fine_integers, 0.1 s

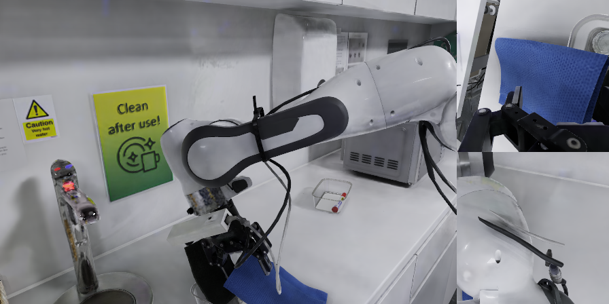R 517 284 77, -41 -21 -89, 80 38 -46, 88. Camera 120 637 516, 75 -58 -30, -62 -78 -4
51685,28367,7708,-15106,-23958,5916,8780

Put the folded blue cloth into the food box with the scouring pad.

51553,28588,7399,-15076,-23869,5890,8780
